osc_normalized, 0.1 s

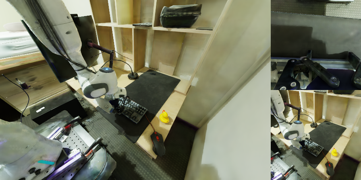R 396 -68 9, -1 1 -100, 2 100 1, 88. Camera 162 -418 552, 62 45 -65, 58 -81 -1

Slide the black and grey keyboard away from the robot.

[0.024, -0.001, 0.006, 0.000, 0.000, 0.000, -0.99]
